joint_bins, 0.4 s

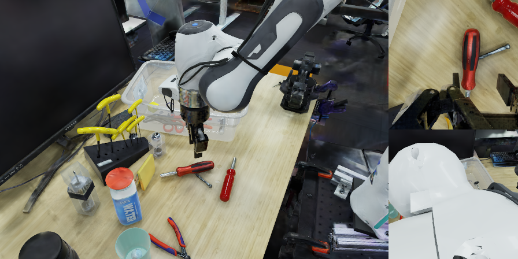R joints -5 8 9 -138 0 147 -33, 495 37 105, 0 0 -100, -58 81 0, 51. Camera 294 579 690, 26 -70 -67, -94 -35 0

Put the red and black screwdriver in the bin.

129 148 126 126 122 149 131 149
